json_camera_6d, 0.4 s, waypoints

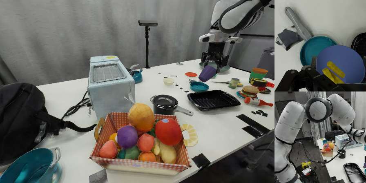R 452 -130 682, 15 84 53, 38 44 -81, 77. Camera 403, -3 -85 -53
{"arm": {"position": [0.452, -0.130, 0.682], "rotation": [0.911, -0.325, 0.255, 0.385, 0.441, -0.811], "gripper": 0.077}}

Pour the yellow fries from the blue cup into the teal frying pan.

{"arm": {"position": [0.397, -0.117, 0.682], "rotation": [0.896, -0.229, 0.381, 0.445, 0.447, -0.776], "gripper": 0.037}}
